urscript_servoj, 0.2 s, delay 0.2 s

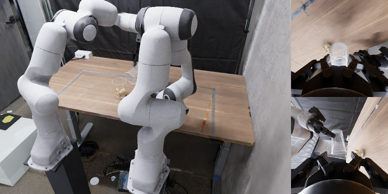R joints 5 14 -16 -161 117 86 -138, 428 -102 181, 59 80 6, 16 -4 -99, 85. L joints -32 30 7 -84 -8 94 -42, 536 -43 222, -34 8 -94, -44 -90 8, 67. Camera -608 -390 863, 78 21 -59, 26 -97 0
servoj([0.0891, 0.2431, -0.2757, -2.8133, 2.0350, 1.4941, -2.4020]) # right
rq_move(0) # right
servoj([-0.5661, 0.5304, 0.1263, -1.4645, -0.1351, 1.6399, -0.7312]) # left
rq_move(53) # left

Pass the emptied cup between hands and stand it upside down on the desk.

servoj([-0.0144, 0.3758, -0.3638, -2.6216, 1.8308, 1.4231, -2.3243]) # right
servoj([-0.5331, 0.4673, 0.0952, -1.5416, -0.1787, 1.8606, -0.5442]) # left
rq_move(54) # left
